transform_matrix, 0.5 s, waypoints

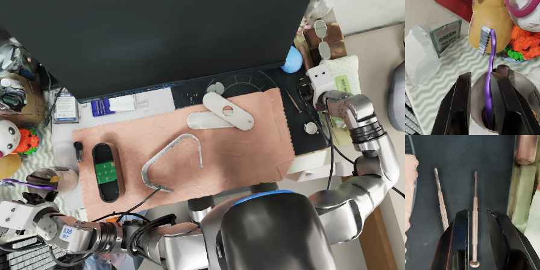R 273 -288 33, 41 1 -91, 15 -99 6, 15. L 153 515 167, 49 75 -45, 80 -59 -10, 17. Camera 162 64 743, 8 -2 -100, -22 -98 0
right matrix: 0.901 0.149 0.408 0.273 0.160 -0.987 0.008 -0.288 0.404 0.058 -0.913 0.033; gripper: 0.015
left matrix: 0.344 0.800 0.491 0.153 0.310 -0.590 0.745 0.515 0.886 -0.104 -0.451 0.167; gripper: 0.017

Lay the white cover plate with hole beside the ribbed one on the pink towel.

right matrix: 0.865 0.233 0.444 0.269 0.228 -0.971 0.067 -0.264 0.447 0.043 -0.893 0.084; gripper: 0.081
left matrix: 0.344 0.801 0.490 0.153 0.311 -0.590 0.745 0.515 0.886 -0.104 -0.452 0.167
